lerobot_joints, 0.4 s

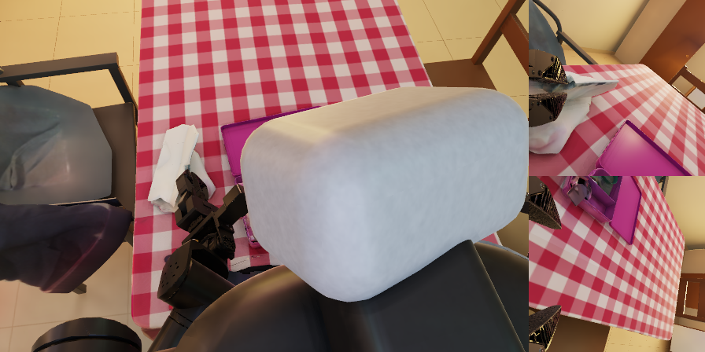R joints 31 -7 -59 -138 -1 42 77, 272 -447 201, 76 30 -57, 36 -93 -1, 92. L joints 11 21 -34 -120 -30 50 17, 459 168 78, 93 9 -35, -22 -63 -74, 9. Camera 14 86 861, 46 -10 -88, -20 -98 0
{"right_j1.pos": 31.1, "right_j2.pos": -6.7, "right_j3.pos": -59.1, "right_j4.pos": -138.0, "right_j5.pos": -1.1, "right_j6.pos": 42.4, "right_j7.pos": 77.2, "right_grip.pos": 100, "left_j1.pos": 11.2, "left_j2.pos": 21.0, "left_j3.pos": -34.3, "left_j4.pos": -120.3, "left_j5.pos": -29.5, "left_j6.pos": 50.4, "left_j7.pos": 17.0, "left_grip.pos": 10}

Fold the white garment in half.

{"right_j1.pos": 31.1, "right_j2.pos": -6.7, "right_j3.pos": -59.1, "right_j4.pos": -138.0, "right_j5.pos": -1.1, "right_j6.pos": 42.4, "right_j7.pos": 77.2, "right_grip.pos": 100, "left_j1.pos": 10.6, "left_j2.pos": 20.8, "left_j3.pos": -35.5, "left_j4.pos": -119.1, "left_j5.pos": -30.2, "left_j6.pos": 50.8, "left_j7.pos": 17.3, "left_grip.pos": 0}
